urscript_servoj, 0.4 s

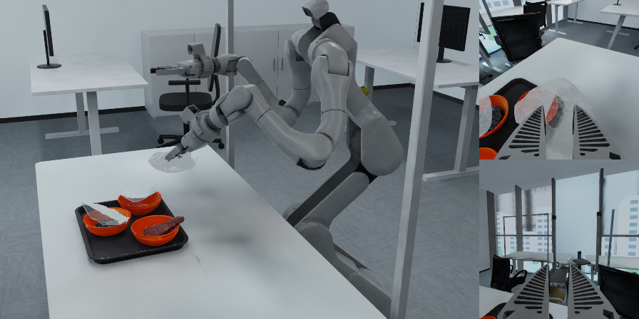R joints -55 -6 25 -149 16 -54 41, 567 -181 462, 87 50 3, 50 -87 0, 35. L joints 41 40 6 -138 -49 79 -7, 522 73 208, 54 -52 -66, -70 -72 -1, 53. Base. Camera 536 1901 864, -13 -93 -34, -99 13 0
servoj([-0.9636, -0.1075, 0.4351, -2.5968, 0.2819, -0.9511, 0.7139]) # right
rq_move(181) # right
servoj([0.7130, 0.7063, 0.1080, -2.4029, -0.8600, 1.3818, -0.1306]) # left
rq_move(141) # left
set_base([0.000, 0.000, 0.0000])

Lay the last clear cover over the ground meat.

rq_move(179) # right
servoj([0.8429, 0.7652, -0.1100, -2.3329, -0.9772, 1.3361, -0.0125]) # left
rq_move(227) # left
set_base([0.000, 0.000, 0.0003])
